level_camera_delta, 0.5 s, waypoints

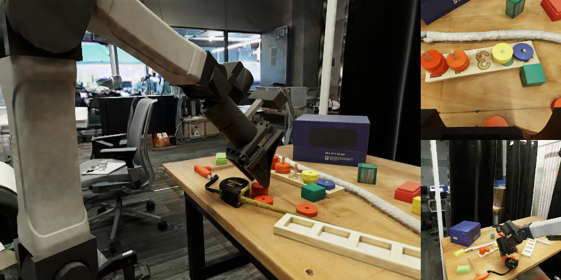R 93 202 548, 63 73 28, 40 1 -92, 49. Camera 234, 0 20 98, 100 2 0

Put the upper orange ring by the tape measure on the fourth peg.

R501508500497500502501
